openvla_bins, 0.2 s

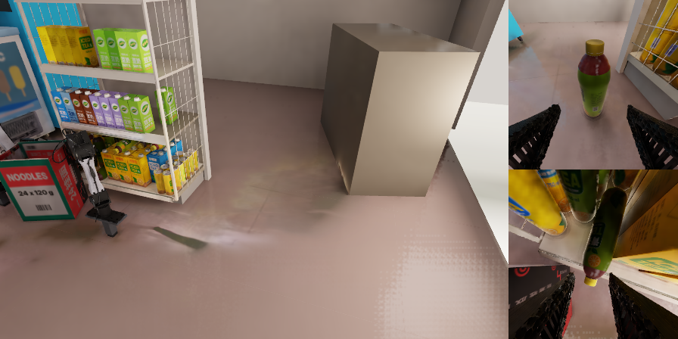R -992 -29 1828, 1 44 90, 100 -1 0, 49. L -1378 -117 2082, 51 -9 86, 83 29 -47, 94. Camera 1074, 0 -85 -53

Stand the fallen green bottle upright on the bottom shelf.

129 141 127 104 135 133 133 128 128 128 128 128 128 255
